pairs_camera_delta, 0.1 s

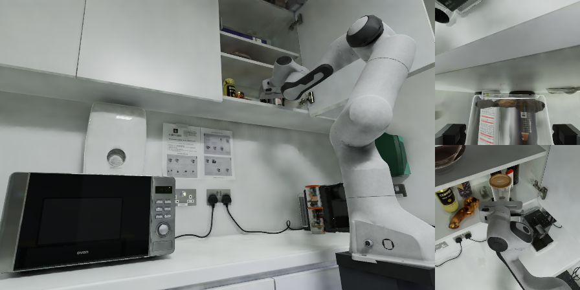R 332 -254 1363, 7 50 86, -100 6 5, 75. Camera 145, -4 -97 26

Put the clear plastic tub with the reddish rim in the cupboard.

position x=+0 y=+7 z=+3 rotation rx=+0.1 ry=-0.2 rz=+0.1 grip=-5
